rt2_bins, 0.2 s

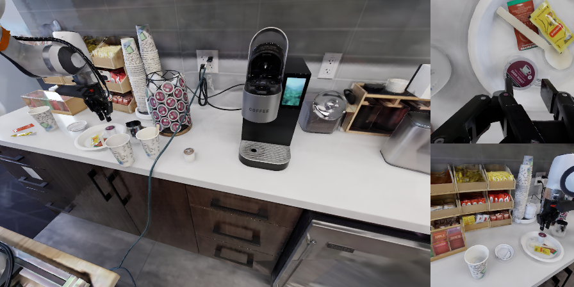R 582 130 101, 0 0 -100, 0 100 0, 37. Camera 57 -590 495, 75 26 -61, 31 -95 -3

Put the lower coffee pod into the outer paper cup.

0 129 129 127 128 128 128 139
